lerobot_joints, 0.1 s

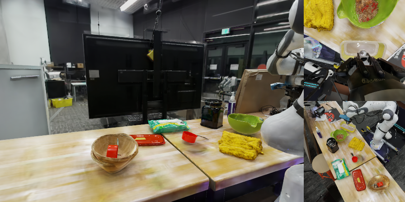R joints -68 -18 -2 -136 0 119 91, 154 -425 129, 0 0 -100, 32 -95 0, 32. Camera -55 590 352, 80 -57 -19, -58 -82 1
{"j1.pos": -68.2, "j2.pos": -17.7, "j3.pos": -1.8, "j4.pos": -135.6, "j5.pos": -0.1, "j6.pos": 119.5, "j7.pos": 91.3, "grip.pos": 36}

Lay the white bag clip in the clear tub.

{"j1.pos": -68.4, "j2.pos": -15.8, "j3.pos": -1.1, "j4.pos": -134.1, "j5.pos": 0.2, "j6.pos": 119.9, "j7.pos": 93.0, "grip.pos": 0}
